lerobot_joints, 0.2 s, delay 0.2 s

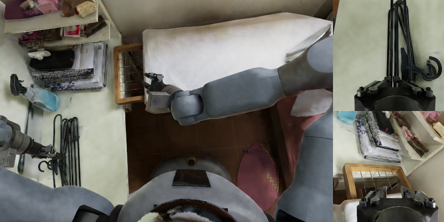R joints -146 -74 91 112 75 -24 39, 458 182 117, 57 59 -57, 80 -24 55, 30. L joints 97 44 17 -97 61 -26 -36, 139 547 21, -22 -22 -95, -19 97 -18, 6. Camera 143 0 869, 23 11 -97, 3 -99 -11
{"right_j1.pos": -146.5, "right_j2.pos": -74.3, "right_j3.pos": 90.7, "right_j4.pos": 112.3, "right_j5.pos": 74.8, "right_j6.pos": -24.4, "right_j7.pos": 38.7, "right_grip.pos": 29, "left_j1.pos": 96.9, "left_j2.pos": 44.0, "left_j3.pos": 17.3, "left_j4.pos": -96.9, "left_j5.pos": 60.9, "left_j6.pos": -26.3, "left_j7.pos": -35.9, "left_grip.pos": 5}

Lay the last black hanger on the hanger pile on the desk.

{"right_j1.pos": -146.5, "right_j2.pos": -74.3, "right_j3.pos": 90.7, "right_j4.pos": 112.3, "right_j5.pos": 74.8, "right_j6.pos": -24.4, "right_j7.pos": 38.7, "right_grip.pos": 30, "left_j1.pos": 100.1, "left_j2.pos": 41.1, "left_j3.pos": 14.2, "left_j4.pos": -95.8, "left_j5.pos": 60.1, "left_j6.pos": -26.3, "left_j7.pos": -32.5, "left_grip.pos": 0}
